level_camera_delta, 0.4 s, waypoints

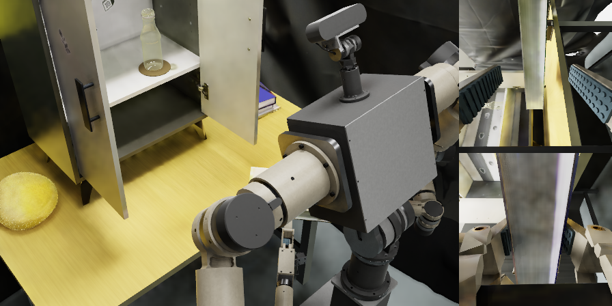R 270 1163 1156, -99 0 13, 0 100 0, 41. L 159 1165 1044, 11 0 99, 0 100 0, 75. Base. Camera 1248, 0 65 76, 100 0 0

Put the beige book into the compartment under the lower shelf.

R500500500500500500459 L504499516500500500496
